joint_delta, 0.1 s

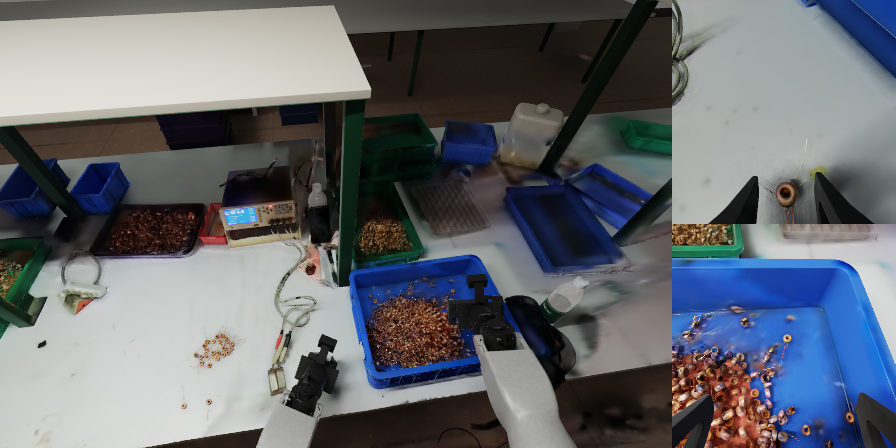R joints 5 -8 0 84 0 -28 0, 597 -299 155, 78 -8 -62, 1 -99 14, 89. L joints -10 6 -17 -76 -4 17 2, 486 92 34, 70 -21 -68, -36 -93 -9, 33. Torso joints -80. Base. Camera 158 61 975, 66 0 -75, 0 -100 0

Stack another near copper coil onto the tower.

L476503509437503522498501 B500500500
